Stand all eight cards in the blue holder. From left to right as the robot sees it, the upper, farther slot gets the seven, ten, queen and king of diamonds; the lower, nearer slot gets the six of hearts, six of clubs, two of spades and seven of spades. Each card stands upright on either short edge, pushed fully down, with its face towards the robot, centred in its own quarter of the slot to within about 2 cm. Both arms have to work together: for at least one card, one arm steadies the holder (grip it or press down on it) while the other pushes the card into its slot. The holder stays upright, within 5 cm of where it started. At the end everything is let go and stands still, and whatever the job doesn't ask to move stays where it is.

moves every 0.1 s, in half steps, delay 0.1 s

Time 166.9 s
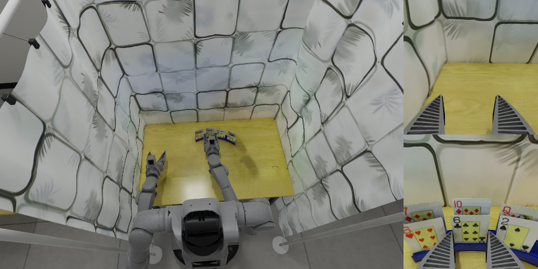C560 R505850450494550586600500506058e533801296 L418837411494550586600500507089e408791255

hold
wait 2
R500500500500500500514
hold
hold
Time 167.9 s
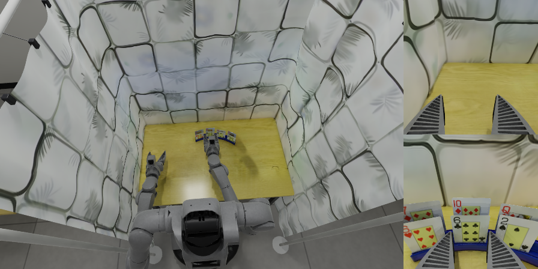C560 R505851450494551586600500506061e533801296 L418837411494550586600500507089e408791255

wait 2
R500498494
R501496488500498498500
R500490474500496494500
R501486460501496492500
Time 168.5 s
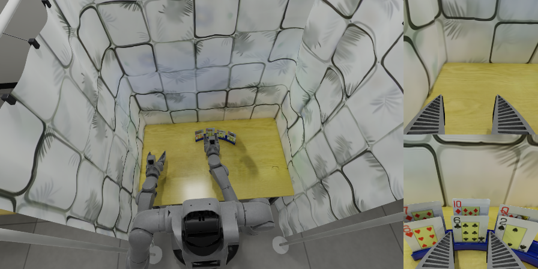C560 R505849449494550586600499507061e534801293 L418837411494550586600500507089e408791255

R513460427507488492524
R523438397513482491524
R526440394513482489518
R521450401509484491508
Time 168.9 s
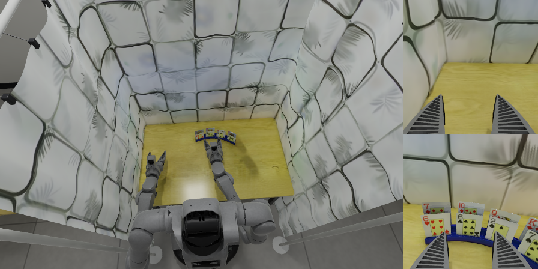C560 R508839435490545589598492516084e544802280 L418837411494550586600500507089e408791255

R515464429504488494500
R509482453502492496500
R510494479
R507498492
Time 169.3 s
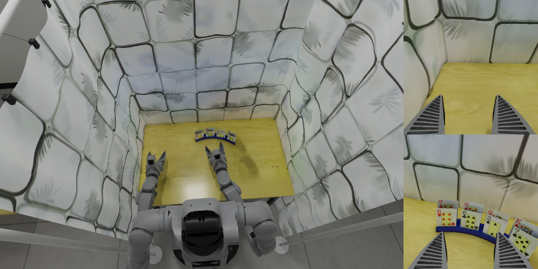C560 R510832422484542589596487523089e554799268 L418837411494550586600500507089e408791255

R506496500
R506496502
R506496502
R506496502
R502496500
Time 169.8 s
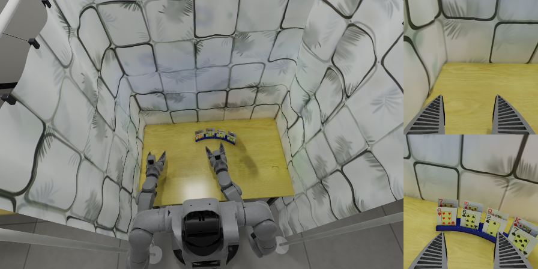C560 R510832421484542589596487523089e555799267 L418837411494550586600500507089e408791255

hold
hold
hold
hold
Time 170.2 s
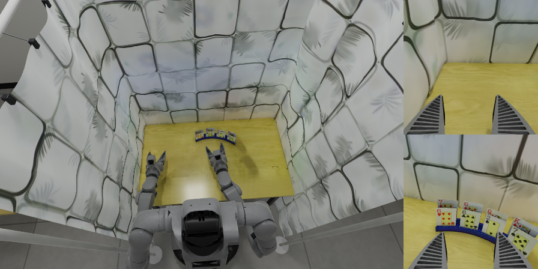C560 R510832421484542589596487523089e555799267 L418837411494550586600500507089e408791255

hold
hold
hold
hold
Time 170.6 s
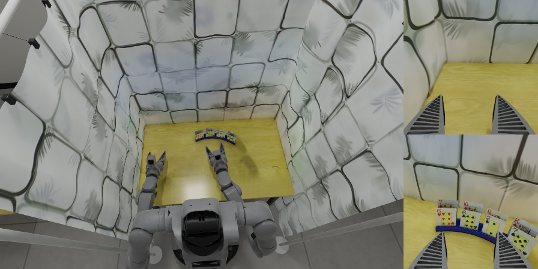C560 R510832421484542589596487523089e555799267 L418837411494550586600500507089e408791255

hold
hold
hold
hold
